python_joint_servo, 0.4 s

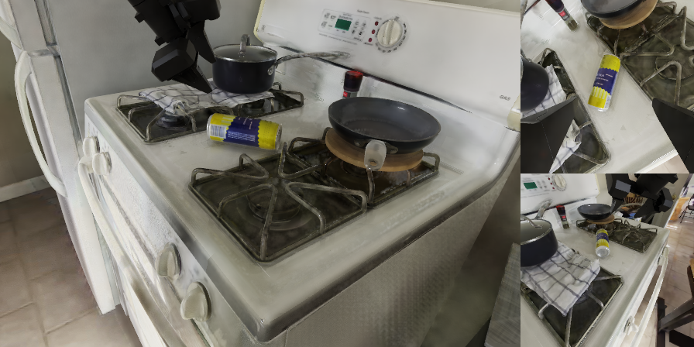R joints 22 121 113 -51 19 56, 509 147 167, 58 -12 -81, -54 -79 -28, 86. Camera 227 -371 337, 52 66 -54, 80 -59 5
arm.servo_j([0.384, 2.114, 1.978, -0.886, 0.330, 0.978])
arm.gripper.move(0.086)

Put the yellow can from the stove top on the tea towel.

arm.servo_j([0.463, 2.348, 2.111, -0.851, 0.407, 1.208])
